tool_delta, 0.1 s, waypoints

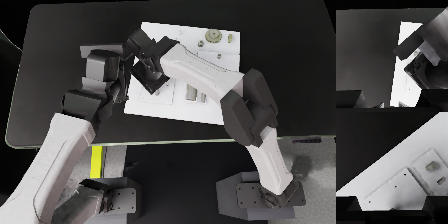R -42 742 355, -24 94 22, 70 1 72, 33. L -146 625 297, -3 71 70, 100 2 3, 25. Camera 786, 0 94 35, 100 0 0

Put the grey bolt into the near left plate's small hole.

R500499458501500500499 L500499500500499500501
